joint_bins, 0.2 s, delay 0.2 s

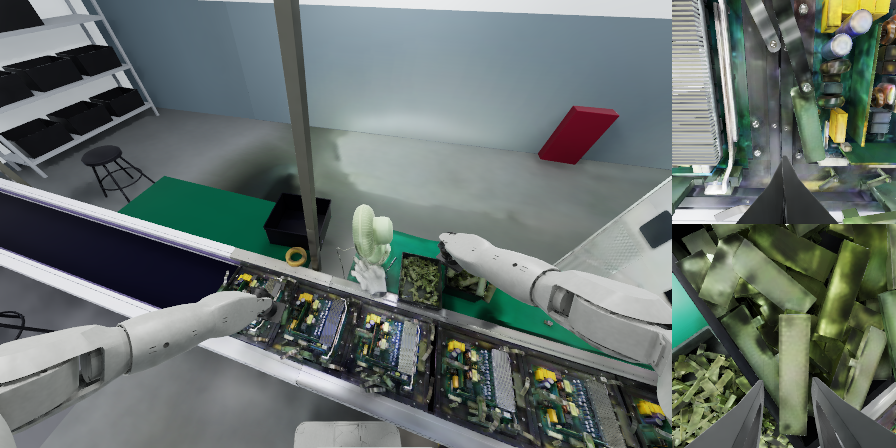R joints -54 -36 89 48 -134 -7 -59, 662 -433 124, 12 -45 -89, -77 -60 20, 35. L joints 44 51 -92 -82 91 36 -24, 485 282 74, 16 -5 -99, -30 -95 0, 0. Torso joints -37. Base. Camera 159 58 968, 66 0 -75, 0 -100 0

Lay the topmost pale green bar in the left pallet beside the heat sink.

129 129 125 127 132 127 128 96 128 128 128 128 128 128 128 0 128 128 128 128
